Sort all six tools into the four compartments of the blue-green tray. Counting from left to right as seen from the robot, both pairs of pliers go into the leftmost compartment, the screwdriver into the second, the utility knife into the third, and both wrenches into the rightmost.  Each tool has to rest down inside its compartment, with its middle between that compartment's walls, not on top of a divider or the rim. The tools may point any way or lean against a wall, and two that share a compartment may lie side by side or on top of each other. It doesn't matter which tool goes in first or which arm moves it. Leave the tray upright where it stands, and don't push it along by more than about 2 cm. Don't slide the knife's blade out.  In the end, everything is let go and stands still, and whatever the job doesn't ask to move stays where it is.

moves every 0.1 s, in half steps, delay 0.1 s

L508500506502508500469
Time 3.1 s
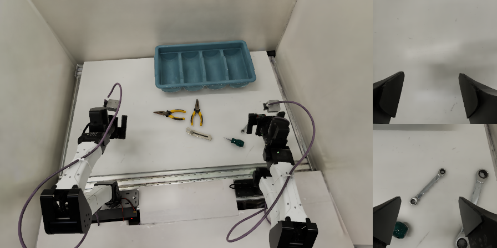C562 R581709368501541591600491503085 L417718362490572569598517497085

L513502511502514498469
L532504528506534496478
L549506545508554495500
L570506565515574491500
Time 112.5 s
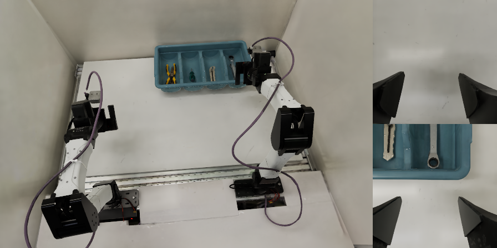C562 R572704419495564576600498508084 L412705364492568573599500512084

R516512407492498501500
R510528429488496501500
R507532456488498501500
R504534470488498499500
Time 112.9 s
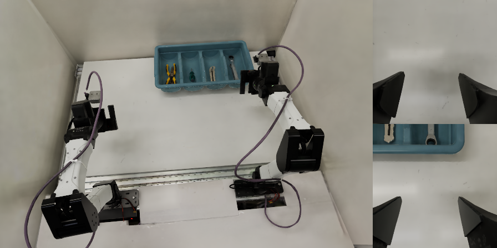C562 R574701406495564577600498508084 L412705364492568573599500512084

R503532478490498499500
R505526482492498499500
R505526482492498499500
R503524482494498500500
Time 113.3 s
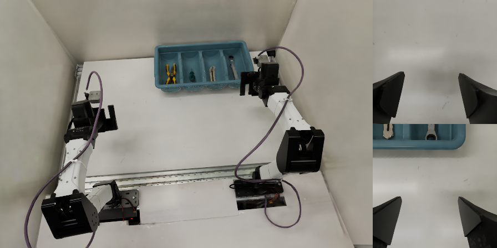C562 R574702405495565576600498508084 L412705364492568573599500512084

R503522486494498500500
R502512492
hold
hold
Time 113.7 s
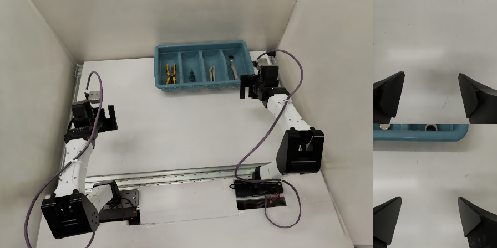C562 R575705403495567574600498509084 L412705364492568573599500512084

hold
hold
hold
hold
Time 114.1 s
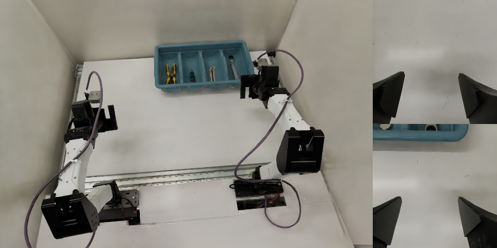C562 R575705403495567574600498509084 L412705364492568573599500512084

hold
hold
hold
hold
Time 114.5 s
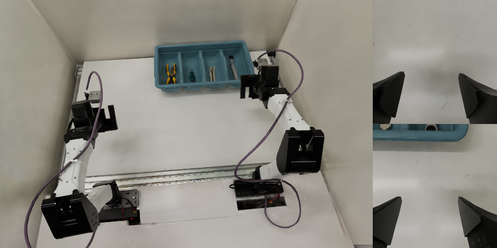C562 R575705403495567574600498509084 L412705364492568573599500512084

hold
hold
hold
hold
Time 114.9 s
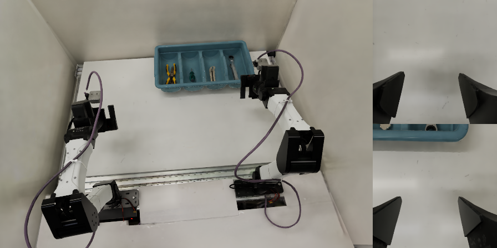C562 R575705403495567574600498509084 L412705364492568573599500512084

done
